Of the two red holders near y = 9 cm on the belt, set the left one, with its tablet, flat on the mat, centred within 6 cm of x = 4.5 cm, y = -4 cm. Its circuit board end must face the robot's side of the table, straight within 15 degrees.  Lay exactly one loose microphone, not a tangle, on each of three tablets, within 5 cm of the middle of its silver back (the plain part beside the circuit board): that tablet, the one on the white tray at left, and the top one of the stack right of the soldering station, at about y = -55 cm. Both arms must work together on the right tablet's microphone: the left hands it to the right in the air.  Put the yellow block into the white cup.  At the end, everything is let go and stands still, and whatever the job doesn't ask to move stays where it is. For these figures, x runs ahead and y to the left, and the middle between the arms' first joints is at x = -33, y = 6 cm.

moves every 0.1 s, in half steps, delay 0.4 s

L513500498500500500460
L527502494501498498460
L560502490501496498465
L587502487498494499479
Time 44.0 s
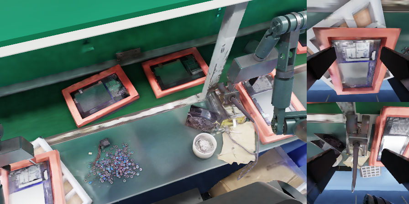C559 R580680374498600501594501533080e607678334 L383708308500600500595500532080e399692246

L609506482499480497492
L623506480501462498500
L628512477499444497500
L632520477499432496500
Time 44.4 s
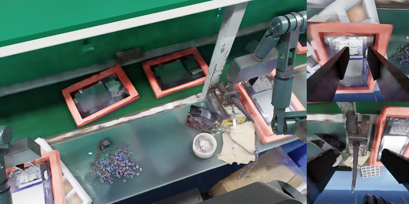C559 R580680374498600501594501533080e607678334 L394707307499600500594501534027e409694246

L630538478499430496500
L621556477499430496500
L578580480498460499500
L547598484496490499500e482524429
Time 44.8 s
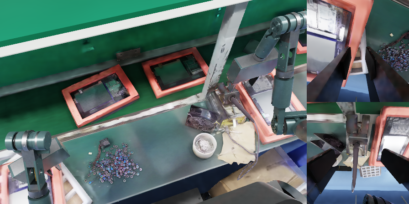C559 R580680374498600501594501533080e607678334 L420709302498600500571501570025e433697242

L521580486e458522450
L501556490
L499536496
L499518497e458508494
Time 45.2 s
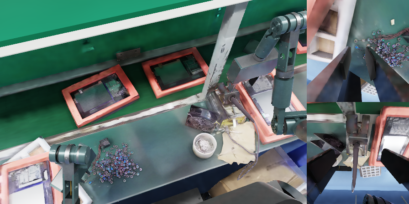C559 R580680374498600501594501533080e607678334 L439725299500600501545499589025e445699231

L499510496e458506499
L494504498
hold
hold
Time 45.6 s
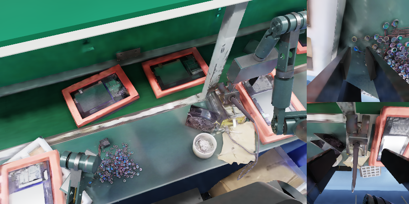C559 R580680374498600501594501533080e607678334 L440733298500600500545500589025e439702225

L501506498
L500510500
L500510500e465504499
L499510497e456504500
L494506500499500502482
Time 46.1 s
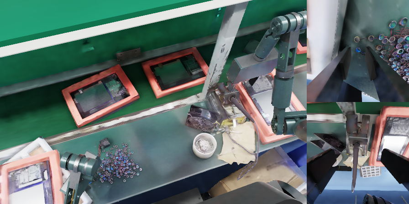C559 R580680374498600501594501533080e607678334 L440734298499600500545500589025e434703224

L498502499500498500482
hold
hold
hold
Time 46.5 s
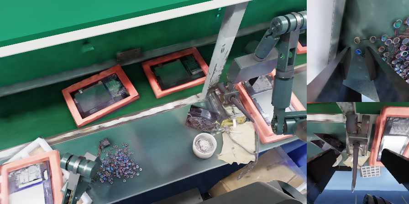C559 R580680374498600501594501533080e607678334 L439736298500600500545500589010e430703224

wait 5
L500488500
L499474502
L498448499498504499500e482494534
L496424499498506499500e477490551
L482428496494514498500
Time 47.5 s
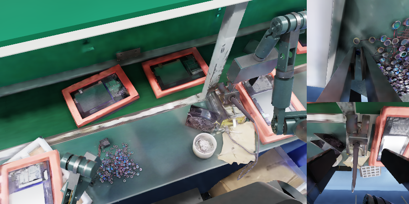C559 R580680374498600501594501533080e607678334 L440735298500600500544500590007e429703226

L473440491491524495500
L468456489489526494500
L471470486489524494500e488490530
L463478484490524492500
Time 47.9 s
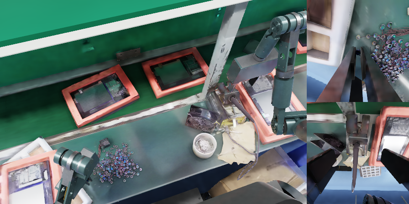C559 R580680374498600501594501533080e607678334 L438722296501600496550503586007e427701233

L464482482487526489500
L453484476486530491500e442492516
L444486473487532489500e429492510
L423490464487530489500
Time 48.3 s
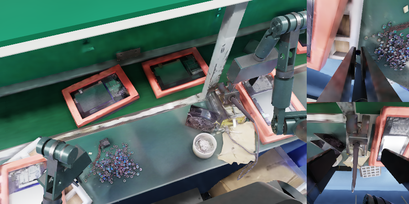C559 R580680374498600501594501533080e607678334 L431714293504599487567507574007e425699240

L413496456487528487500
L403510451492518493500
L394518446497506497500
L411532449
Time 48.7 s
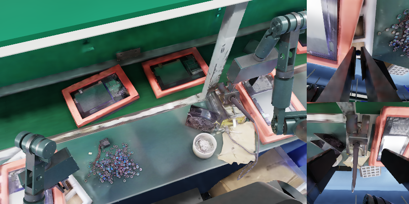C559 R580680374498600501594501533080e607678334 L419711286509596474584507554007e415698241

L431542460
L456534475
L479528487
L492516493497500501510
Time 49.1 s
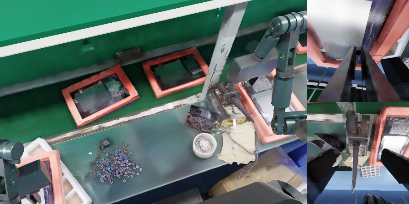C559 R580680374498600501594501533080e607678334 L399715276510595469589505546007e408698235

L497502495497500501510
hold
hold
hold
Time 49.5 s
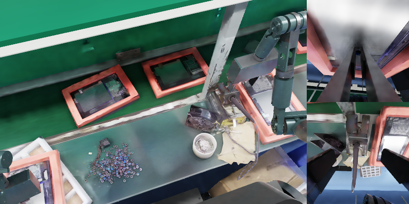C559 R580680374498600501594501533080e607678334 L392721272510594469588506547013e404699227

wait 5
L504490506500500500511
L509478511500500500511
L526468536507506498500
L544460559509512497500
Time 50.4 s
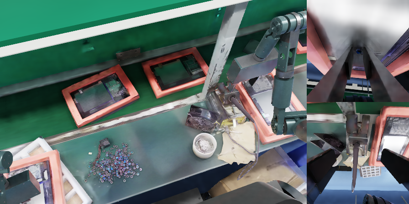C559 R580680374498600501594501533080e607678334 L392721272510594469588506547017e404699228

L559466581515524499500
L571474595522534499500
L575484597522538499500e527486551
L577494599523538499500e523486546
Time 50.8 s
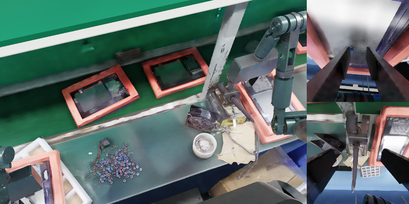C559 R580680374498600501594501533080e607678334 L397715279509595471590504543027e406698235

L577504597523536501500
L573512596520536503500
L571528591516532503500
L570542589513526504500
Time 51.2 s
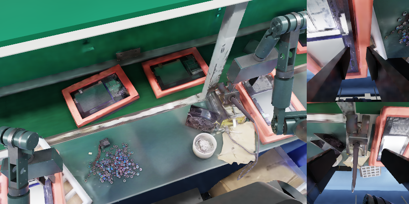C559 R580680374498600501594501533080e607678334 L414711300504599486599498517027e410695246

L553562568508514503500
L539578547e495494509
L522564524e485498501
L503550503
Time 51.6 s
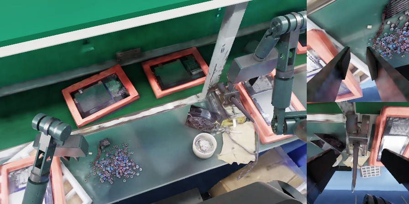C559 R580680374498600501594501533080e607678334 L429717321500600499600500492027e411692252

L499532502
L499516497
L500506500
Le491496503
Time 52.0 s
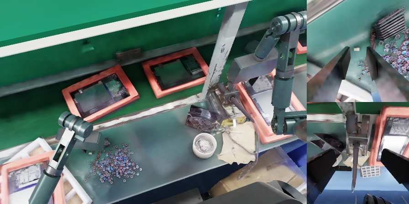C559 R580680374498600501594501533080e607678334 L435730329500600501600500491027e411691254

Le491496503
hold
hold
hold
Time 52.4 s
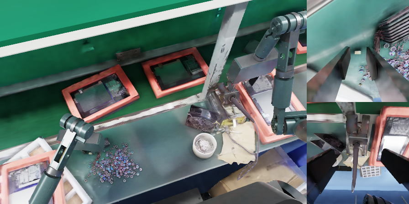C559 R580680374498600501594501533080e607678334 L435733328500600500600500491027e410692253

L499504497499498502500
L497510497499492502500
L499514497
L501516498
L500510500
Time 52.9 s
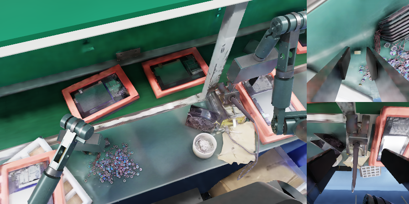C559 R580680374498600501594501533080e607678334 L435733328499600500600501491027e409692253

Le489498501
Le489496503
hold
hold
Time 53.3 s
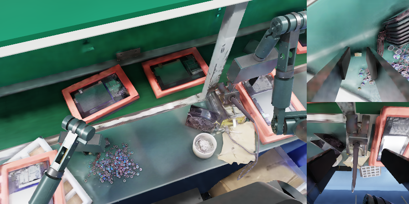C559 R580680374498600501594501533080e607678334 L435736328499600500600501494027e409692252

L498500499500500500481
L498498499500502500481
L500500500500502500495
hold
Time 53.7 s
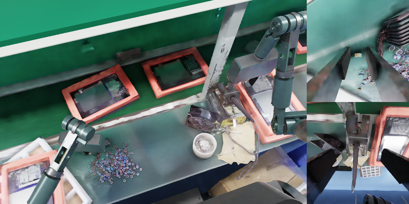C559 R580680374498600501594501533080e607678334 L435736328499600500600501494027e408692253

hold
hold
L500484500
L500472500
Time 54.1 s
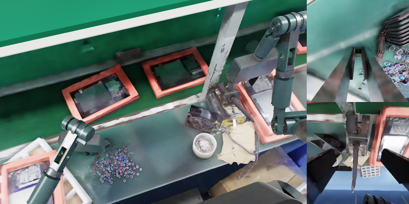C559 R580680374498600501594501533080e607678334 L435736328499600500600501494011e408692253

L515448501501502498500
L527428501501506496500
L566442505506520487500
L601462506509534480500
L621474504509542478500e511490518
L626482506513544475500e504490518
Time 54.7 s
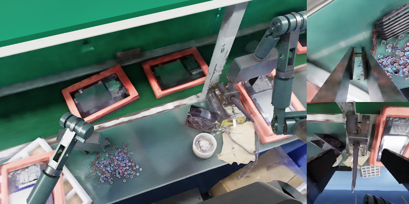C559 R580680374498600501594501533080e607678334 L437726327500600500600500491011e410690255

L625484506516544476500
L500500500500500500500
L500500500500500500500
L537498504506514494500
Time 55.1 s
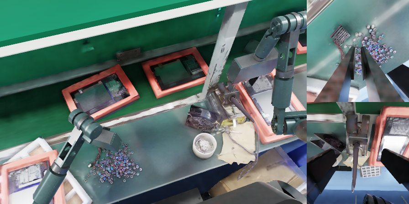C559 R580680374498600501594501533080e607678334 L462720329519598504591485461009e413689259

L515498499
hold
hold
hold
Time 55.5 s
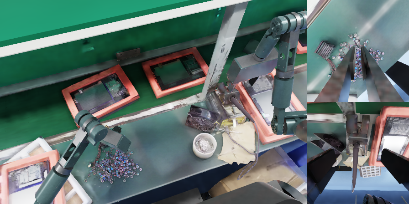C559 R580680374498600501594501533080e607678334 L470718330524597507586482453009e414688260

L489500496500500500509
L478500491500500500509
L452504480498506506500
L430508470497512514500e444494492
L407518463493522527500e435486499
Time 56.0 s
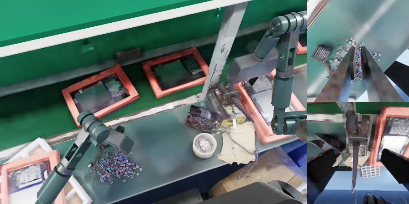C559 R580680374498600501594501533080e607678334 L469718329523597507586482453015e413688259

L392524456490530537500
L406534460491524528500
L419544465491520522500
L449540477494510513500
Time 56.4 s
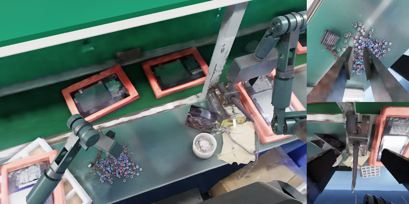C559 R580680374498600501594501533080e607678334 L454721323513599502583490445017e404688257

L477534488e499518472
L491524495e512518477
L501514496
L501506498
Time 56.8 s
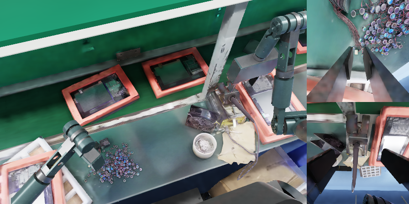C559 R580680374498600501594501533080e607678334 L437728315495600495575500434017e395686255

hold
hold
hold
L500506500500502500500
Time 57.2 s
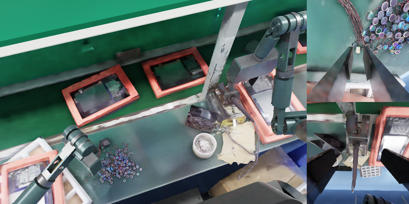C559 R580680374498600501594501533080e607678334 L436732314495600494575500433017e395688252

L500512500502504501500
L500512500
L500512500
L500506500e511508493
Le510508495
hold
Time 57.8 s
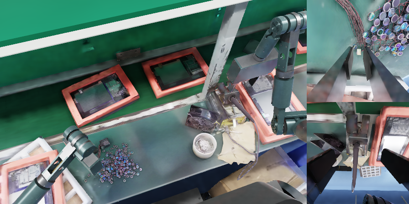C559 R580680374498600501594501533080e607678334 L436733315495600495574501432017e395689251

hold
hold
hold
hold
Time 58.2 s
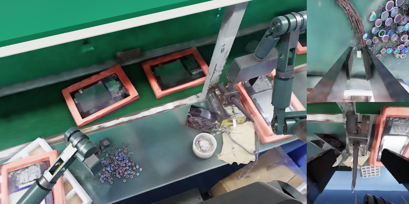C559 R580680374498600501594501533080e607678334 L436734315495600496573501432017e396689251

L500502500
hold
L498502499500500500489
L500500500500500500489
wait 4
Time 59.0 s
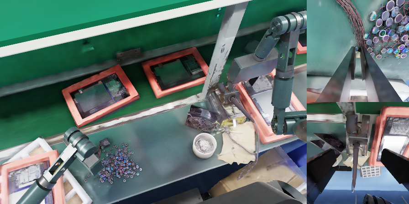C559 R580680374498600501594501533080e607678334 L436734315495600496574501432006e396689251

L500500500500500500506
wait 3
L500488500
L500474500
L518454504501504496500
L538440506503506492500
L576452513505510485500e547502522
L606466518508516477500e559508518
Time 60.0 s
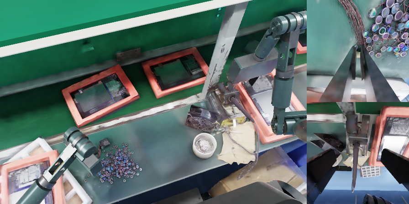C559 R580680374498600501594501533080e607678334 L436733314494600495573501432006e397689252

L620476519509520473500
L624484520509520472500
L626488519509520472500
L625488518511520472500
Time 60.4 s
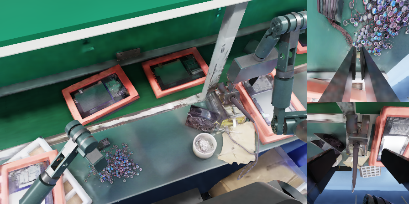C559 R580680374498600501594501533080e607678334 L450722317505600498568495427006e404689256

L624486520513518473500
L624486520515518473500
L623486518517520474500
L623484518517518474500
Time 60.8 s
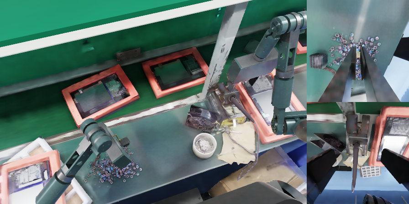C559 R580680374498600501594501533080e607678334 L478719322527596504553489416006e415690258

L623484518516518476500
L623484518516518476500e532490513
L625488516516514476500e534490511
L623492518518514478500
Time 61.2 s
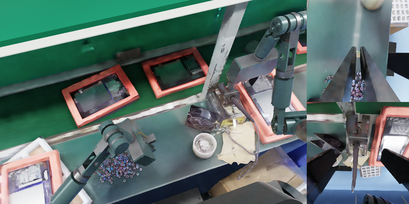C559 R580680374498600501594501533080e607678334 L506716327547587511538491408006e424690259

L607502515513510485500
L592514509507506492500
L563514506
L534512505
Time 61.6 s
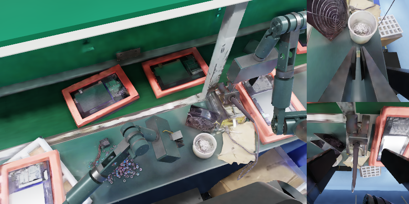C559 R580680374498600501594501533080e607678334 L534713331564575515525498403006e433688261

L514508503
hold
hold
hold
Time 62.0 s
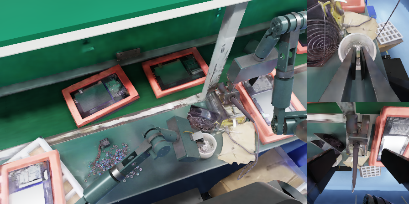C559 R580680374498600501594501533080e607678334 L549716332568572515522500402006e440686262

L506508502
L511516504
L511518504
L511518504
L506510502500498500514
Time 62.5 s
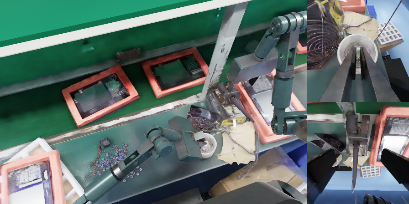C559 R580680374498600501594501533080e607678334 L550717333568572515522500403006e440685264

L500502500500498500512
hold
hold
hold
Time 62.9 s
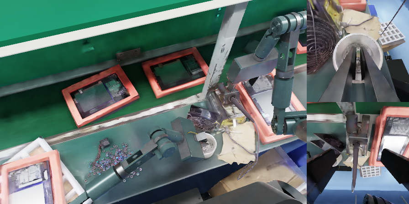C559 R580680374498600501594501533080e607678334 L552720333567572516523500403015e440684265

hold
hold
hold
hold
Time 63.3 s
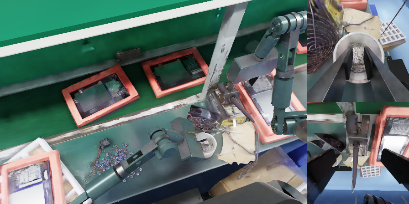C559 R580680374498600501594501533080e607678334 L551720333567572516523500403019e439684265

hold
L494490498
L488480498
L469466492501500503505
L454454485500500506505
L432482477497502520500e483502501
L414514473495504534500e488498504
L403526468492504542500
L393532467492504548500
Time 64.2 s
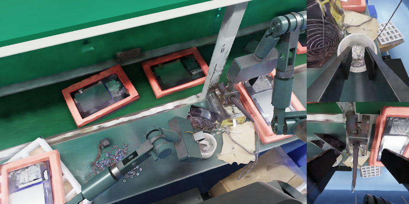C559 R580680374498600501594501533080e607678334 L546713331566574516523500403023e436684266

L391530468492504550500
L389524467492504548500e500496506
L391516466493506546500e508502496
L397512461489506545500
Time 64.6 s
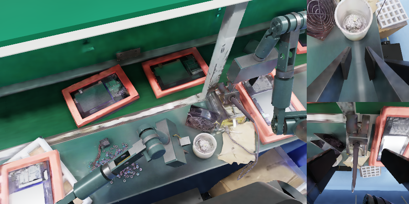C559 R580680374498600501594501533080e607678334 L524719324539591509520501402023e432683268

L417510470492504537500
L438510477493502527500
L466522482495502515500
L489530490497502508500
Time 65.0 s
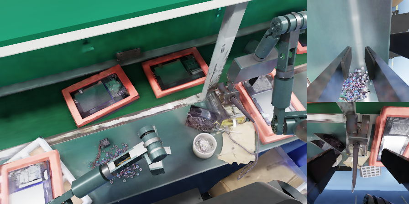C559 R580680374498600501594501533080e607678334 L498723316503600502516501401023e431682269

L498538493
L501540496
L499528496e513518475
L501516498e516514478
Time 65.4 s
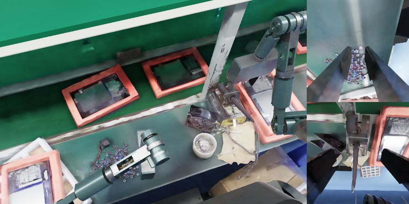C559 R580680374498600501594501533080e607678334 L489727313488599499515501401023e433684266

L503508497
hold
hold
hold
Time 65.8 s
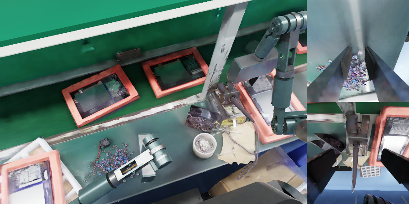C559 R580680374498600501594501533080e607678334 L489733312488599499514500401023e435687263

L499508497
L499514496
L495510496
L489506496e503514478
L492506499e509514478
L501506496
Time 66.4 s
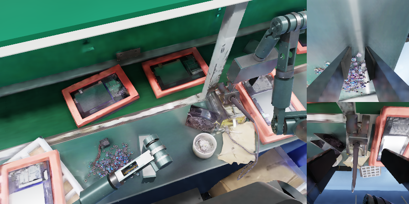C559 R580680374498600501594501533080e607678334 L490734312488599498514500401023e436688261

hold
hold
hold
hold
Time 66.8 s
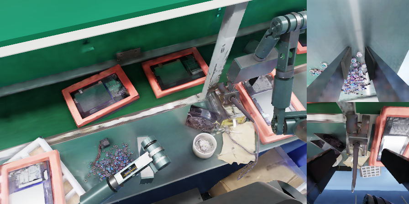C559 R580680374498600501594501533080e607678334 L488735312488599499514501401023e436689259

L500500500502500501484
L500500500503498499484
hold
hold
hold
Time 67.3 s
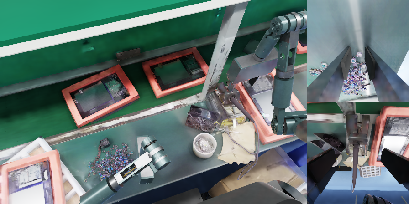C559 R580680374498600501594501533080e607678334 L488735311488599499514501401011e436689258

hold
R497486497501494503460 L496486501
R493472496501486504460 L492474499
R478444491503474509460 L491468501501498498500
R465418486505466516474 L491464503501494496500
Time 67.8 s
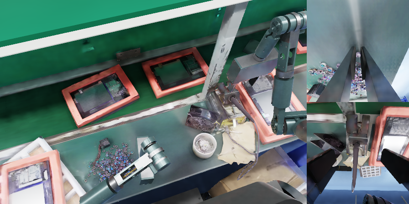C559 R580680374498600501594501533080e607677334 L488735311488599499515501401007e436690258

R439408482504472525491 L491468508505488491500
R417406477503478530500e435450529 L492474510506484487500
R398422472496492537500e418464511 L499482510506476483500
R387440471489506539500 L504484512508470477500
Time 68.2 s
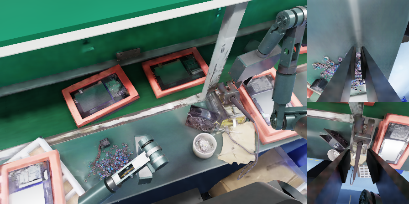C559 R576669371491600502586507550022e602672338 L486730311490599499517501401007e436690258

R380466467481518538500 L511482518506460468500
R382486463473526537500 L515480524504452461500
R406500467473524529500 L516478522503454461500e487516470
R429508472476522522500e458522454 L515478518500458462500e476514477
